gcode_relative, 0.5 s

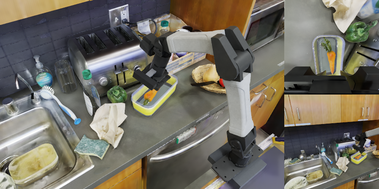R 434 35 101, 22 14 -97, 92 32 25, 50. Camera -169 530 799, 58 -41 -71, -58 -82 0

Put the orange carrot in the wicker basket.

G91 G1 X7.9 Y5.3 Z-38.5 A0.0 B0.0 C0.0 S51.1
